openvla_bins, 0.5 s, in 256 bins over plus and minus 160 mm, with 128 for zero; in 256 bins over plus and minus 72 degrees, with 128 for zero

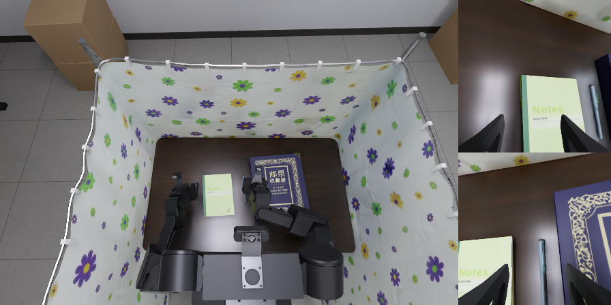R 98 123 1178, -17 -33 93, 98 6 20, 51. L -169 150 1168, 28 -34 90, 92 -16 -35, 51. Camera 1289, -1 -40 -92

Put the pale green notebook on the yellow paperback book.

129 128 127 128 128 128 128 128 128 127 128 128 128 129
